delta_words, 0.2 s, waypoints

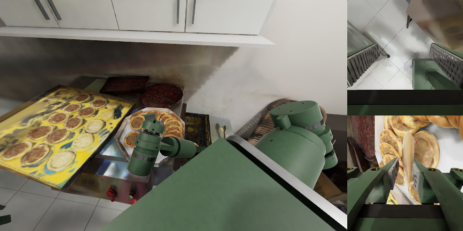R -117 479 402, -20 74 64, 22 67 -71, 23. L -580 524 5, -16 95 26, 81 -2 59, 85. Base. Head -36 45. Camera 792, 0 71 71, 100 0 0

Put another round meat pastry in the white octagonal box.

R right 3 down 12 near 9 tipnear 2 open 21 L tipaway 0 B500500500
